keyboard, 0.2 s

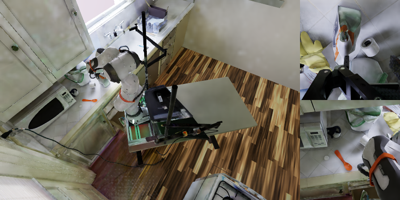R -477 1076 957, -33 93 16, -46 -1 -89, 69. Camera 1294, 0 85 53, 100 0 0

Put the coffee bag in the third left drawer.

> d9 f1 w8 i1 e2 j1 x1
